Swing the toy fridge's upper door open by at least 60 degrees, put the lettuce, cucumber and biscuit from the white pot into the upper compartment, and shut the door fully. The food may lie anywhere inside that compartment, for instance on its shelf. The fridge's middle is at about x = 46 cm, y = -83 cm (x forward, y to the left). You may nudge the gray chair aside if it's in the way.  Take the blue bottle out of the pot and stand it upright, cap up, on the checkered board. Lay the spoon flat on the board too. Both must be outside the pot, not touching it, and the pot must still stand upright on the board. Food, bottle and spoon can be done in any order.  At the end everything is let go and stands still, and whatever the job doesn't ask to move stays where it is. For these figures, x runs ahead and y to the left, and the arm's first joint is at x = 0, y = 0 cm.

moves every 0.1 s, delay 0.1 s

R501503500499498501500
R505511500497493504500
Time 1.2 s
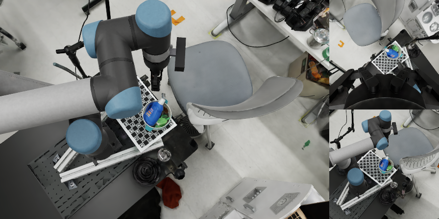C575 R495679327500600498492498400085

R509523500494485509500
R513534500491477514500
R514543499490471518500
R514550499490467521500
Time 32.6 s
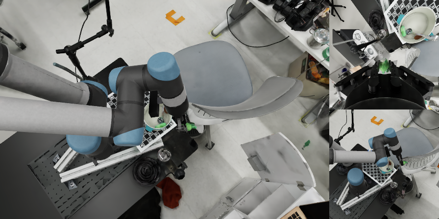C575 R518700287525589463502538593027

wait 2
R503499500
R511498498500502499490
R524497494501505498490
R537497490501508497490
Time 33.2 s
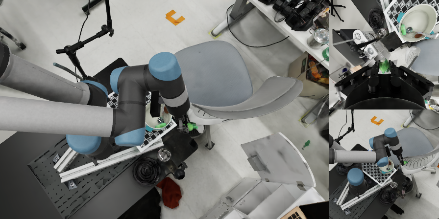C575 R521699287526589463504537593027

R550498485501509495490
R560500481501511494490
R570504475502513493490
R578510470503515493490
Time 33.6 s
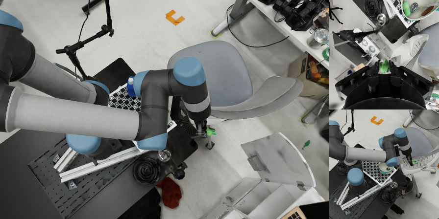C575 R539699281527588461517535592027

R584518465503516492490
R587528459503517492490
R588538454503518491490
R587548448503519491490
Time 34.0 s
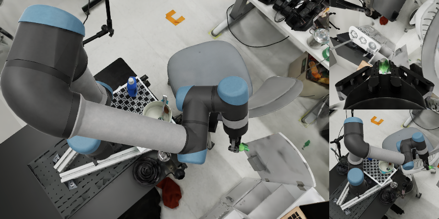C575 R569706268527587459538529588027

R583558444502519490490
R577568440502519490490
R569576439502518490490
R560582439503518490490
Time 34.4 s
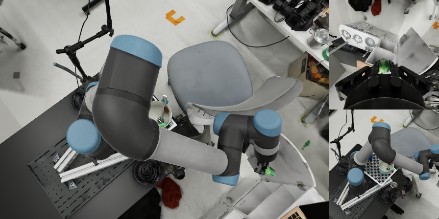C575 R599728247528585455561521576027

R549586440503517491490
R538588443502516491490
R529587447502515492490
R520583453501514492490
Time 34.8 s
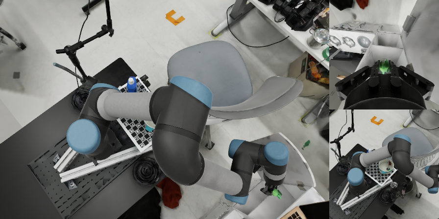C575 R616758226528583451577511562027

R512576458502513493490
R506567465501511494490
R502556472501509495490
R500542480500506497490
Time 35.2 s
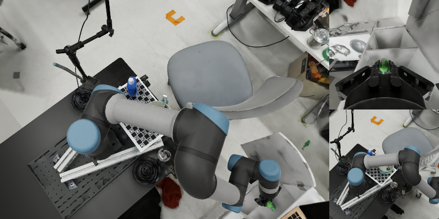C575 R620784211527581449587502550027

R499526488501504498490
R499512495
R499504498
hold
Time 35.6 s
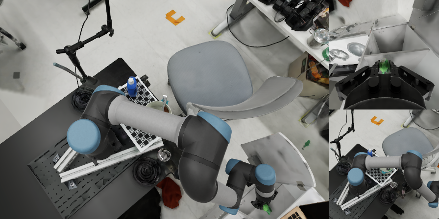C575 R620793207527581448589500546027

R499502500
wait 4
R502501495
R505502490
R507503487
R507503487
R507503487
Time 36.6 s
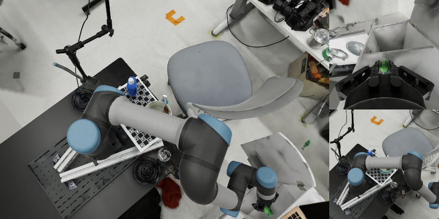C575 R622794204527581448589500546027

R507503486
R507504487
R506505488
R504507491
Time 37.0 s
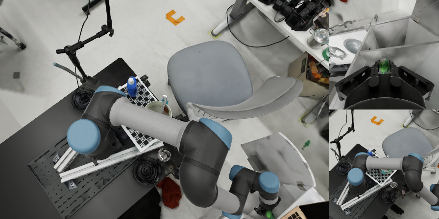C575 R624795199527581448589500546027

R503508493
R502506496500499500514
R501502498500499500511
R500500500500500500511
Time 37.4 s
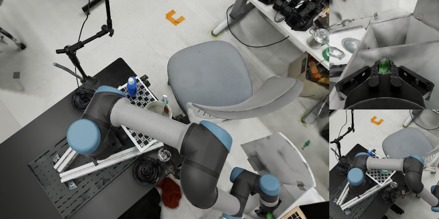C575 R625797197527581448589500546030

R499501500500500501505
hold
hold
hold
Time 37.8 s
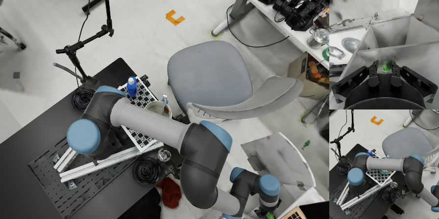C575 R625798197527581448589500546038

hold
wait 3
R498492504
R496485508
R493478514
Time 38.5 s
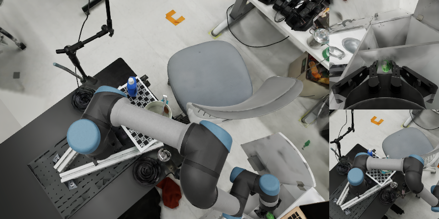C575 R624797197527581448589501546038

R492475517
R490473522
R489472524
R493481516
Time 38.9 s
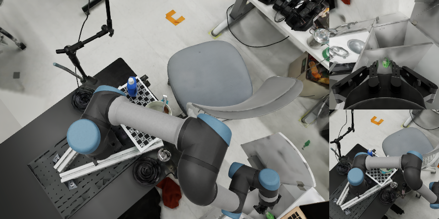C575 R621789204526581448589501546038

R498489507
R502496501
R501496501
R501496501
R501497500
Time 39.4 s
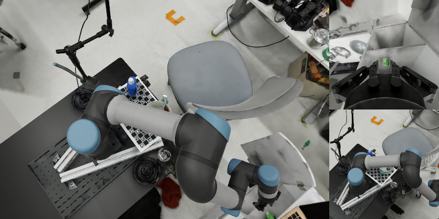C575 R620786207526581448589501546038

R501498500
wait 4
R500498501
R499493504500498501500
R498487508500494503500
R497480513501490506500
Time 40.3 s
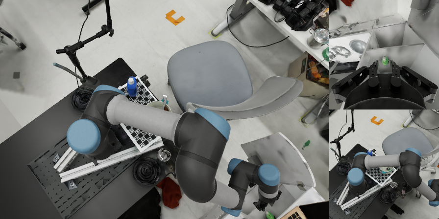C575 R620784207527581448588501547038

R495474517501487507500
R493468522502485509500
R489463526502482510500
R485459530502479511500
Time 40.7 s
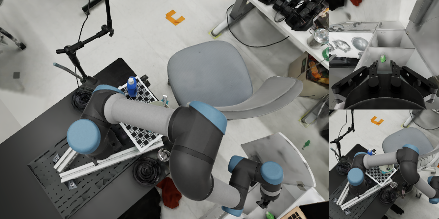C575 R618774214527585454579508561038

R480455535502476511500
R476453539502474512500
R471451543503472512500
R464451547503471512500
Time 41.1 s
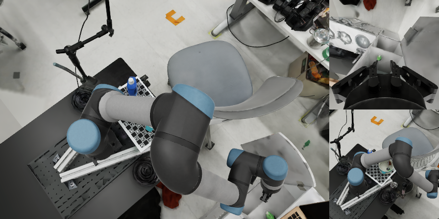C575 R611757226527590465556515582038

R458451550503469512500
R452452553503468511500
R447454555504466510500
R441457558505466509500
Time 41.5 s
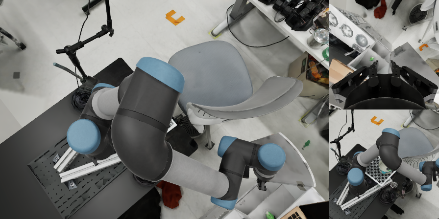C575 R596739244525594479518517597038

R436461559505465508500
R432465559505465507500
R429470559505465506500
R428475559506465505500
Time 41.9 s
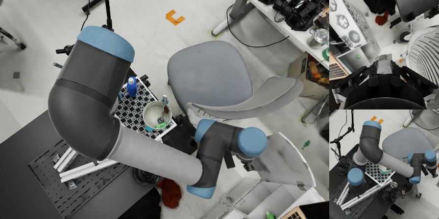C575 R573725266522597495473511596038

R426480558506466503500
R426485555507467502500
R427489553507469501500
R430494550507470500500
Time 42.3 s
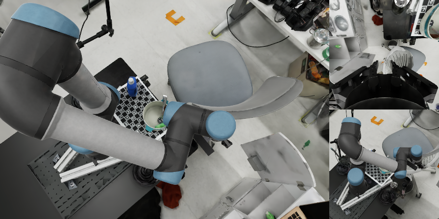C575 R547717287517598511436503577038

R433497547507471499500
R436501543507473499500
R441503540506475498500
R446506536506478498500
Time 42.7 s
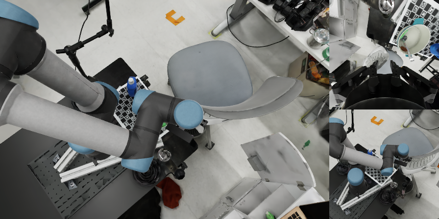C575 R523716304512596524413498550038

R452507532506480497500
R458508527506483498500
R465508522504486498500
R473507518503489499500
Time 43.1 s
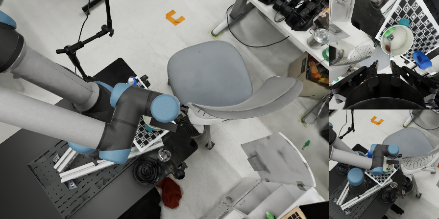C575 R507718315509594533404499527038

R480505513503492499500
R488504508502495499500
R494503503
R498502501
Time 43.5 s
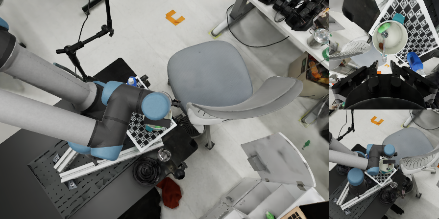C575 R500719319507593536402501518038

hold
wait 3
R500506502
R501510503501501501500
R501514504
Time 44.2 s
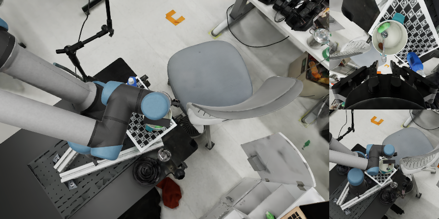C575 R500720320507593536402501518038

R501513504500502500500
R501513505
R501513505500502500500
R501514505
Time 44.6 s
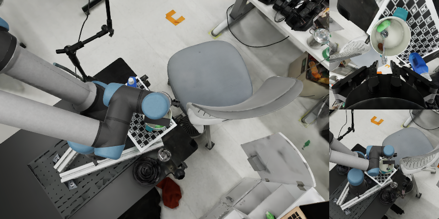C575 R501725321508593536402501520038

R501514505
R501512505
R500510504
R500508503
